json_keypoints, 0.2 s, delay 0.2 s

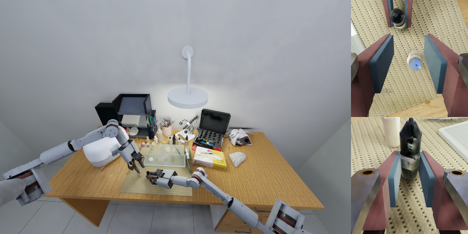R 506 162 30, 41 76 -50, 88 -47 1, 17. L 512 208 93, -9 -25 -96, -88 47 -4, 30. Base. Camera 110 0 734, 82 0 -57, -1 -100 -1
{"right": {"points": [457.2, 70.4, 90.4, 489.6, 170.6, 30.0, 522.6, 153.2, 30.3]}, "left": {"points": [523.5, 238.1, 208.6, 490.3, 220.1, 92.0, 534.5, 196.5, 93.9]}, "base": [0.0, 0.0, 0.000]}

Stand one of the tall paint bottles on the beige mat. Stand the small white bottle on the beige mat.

{"right": {"points": [457.5, 70.4, 90.7, 492.8, 169.1, 30.4, 520.0, 154.8, 30.6]}, "left": {"points": [519.4, 214.2, 220.0, 489.3, 208.5, 101.2, 530.5, 178.6, 103.2]}, "base": [0.0, 0.0, -0.001]}
